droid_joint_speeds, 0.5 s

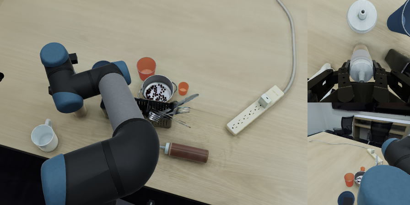R joints -136 -59 96 -126 -90 9, 361 536 137, 0 0 -100, 57 -82 0, 39. Camera -26 52 1360, 36 17 -92, 42 -91 0

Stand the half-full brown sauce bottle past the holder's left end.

[0.00, 0.01, 0.01, -0.03, 0.00, 0.00, 0.40]
